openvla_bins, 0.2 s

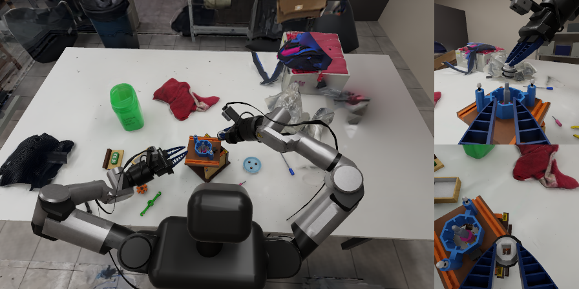R 28 -48 1030, -55 2 84, 64 -63 43, 26. L -137 27 1003, 86 -47 20, 49 70 -52, 21. Camera 1051, 0 -55 -83

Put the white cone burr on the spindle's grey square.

120 128 122 130 130 132 0 128 128 128 128 128 128 53
